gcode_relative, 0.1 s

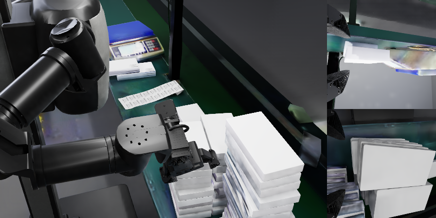R 248 -386 227, 38 39 -84, 93 -17 34, 92. L 118 566 52, 89 44 -12, 11 5 99, 63. Camera -41 -1039 926, 25 79 -57, 95 -30 0

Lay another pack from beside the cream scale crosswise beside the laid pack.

T1 G91 G1 X0.0 Y0.0 Z0.0 A0.0 B0.0 C0.0 S92.1
T2 G91 G1 X4.9 Y3.1 Z-1.1 A0.3 B-0.5 C0.2 S57.3
